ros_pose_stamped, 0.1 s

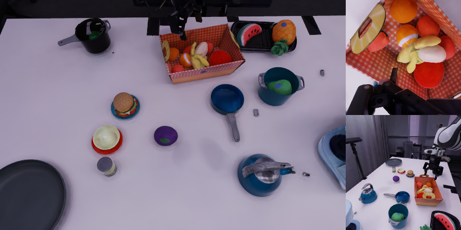R 481 -72 157, 12 27 -96, -82 57 6, 88. Camera 1074 -137 721, -45 0 -89, 1 100 0
pose: {position: {x: 0.4808, y: -0.0719, z: 0.1570}, orientation: {x: -0.453, y: 0.879, z: 0.093, w: 0.116}}
gripper: {position: 0.0882}

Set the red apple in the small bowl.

pose: {position: {x: 0.4845, y: -0.0123, z: 0.1481}, orientation: {x: -0.501, y: 0.851, z: 0.082, w: 0.134}}
